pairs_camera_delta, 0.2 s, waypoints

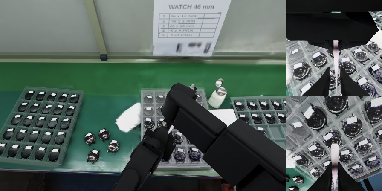R 118 94 646, 3 55 84, 82 46 -33, 9. L 86 133 628, 48 -26 84, 82 47 -33, 18. Camera 670, -3 -55 -84

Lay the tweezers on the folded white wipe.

R: position x=+0 y=+0 z=+0 grip=-9 | L: position x=+0 y=+0 z=+0 rotation rx=+0.0 ry=+0.0 rz=+0.1 grip=-11
